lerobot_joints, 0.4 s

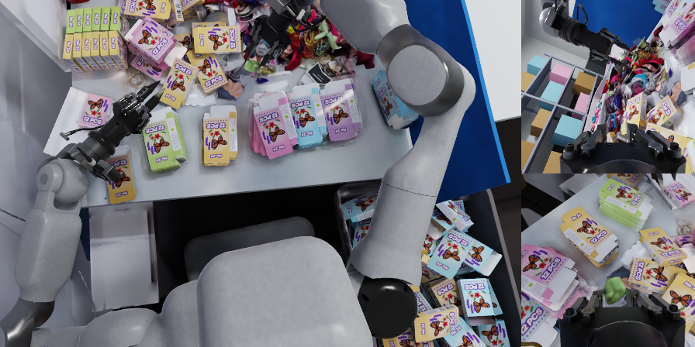R joints -130 -65 72 55 66 28 -78, 557 -109 130, -24 48 -84, 82 56 9, 33. L joints 55 -37 -16 -109 9 -20 25, 529 121 160, 62 -77 -15, -39 -13 -91, 25. Camera 109 -29 1145, 17 -4 -98, -21 -98 0
{"right_j1.pos": -129.9, "right_j2.pos": -65.2, "right_j3.pos": 71.8, "right_j4.pos": 55.5, "right_j5.pos": 66.5, "right_j6.pos": 28.2, "right_j7.pos": -78.2, "right_grip.pos": 37, "left_j1.pos": 54.6, "left_j2.pos": -37.1, "left_j3.pos": -16.3, "left_j4.pos": -109.4, "left_j5.pos": 9.2, "left_j6.pos": -19.7, "left_j7.pos": 24.7, "left_grip.pos": 29}

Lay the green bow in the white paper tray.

{"right_j1.pos": -130.5, "right_j2.pos": -65.9, "right_j3.pos": 73.7, "right_j4.pos": 56.2, "right_j5.pos": 69.4, "right_j6.pos": 26.5, "right_j7.pos": -76.6, "right_grip.pos": 29, "left_j1.pos": 44.8, "left_j2.pos": -37.2, "left_j3.pos": -10.8, "left_j4.pos": -111.7, "left_j5.pos": 19.4, "left_j6.pos": -22.2, "left_j7.pos": 30.7, "left_grip.pos": 27}
